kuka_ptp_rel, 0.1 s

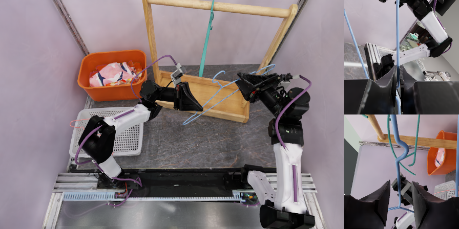R joints -9 47 60 -10 -34 89, 272 -214 436, 89 45 5, 7 -2 -100, 34. L joints -38 96 65 59 66 -60, 208 -70 351, -29 -94 20, -75 35 55, 4. Camera -175 10 956, 50 3 -86, 1 -100 -3

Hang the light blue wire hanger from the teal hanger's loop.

R: PTP_REL {A1 -0.14, A2 0.00, A3 0.01, A4 -0.03, A5 -0.11, A6 -0.02}
R: GRIP(30.0)
L: GRIP(0.0)
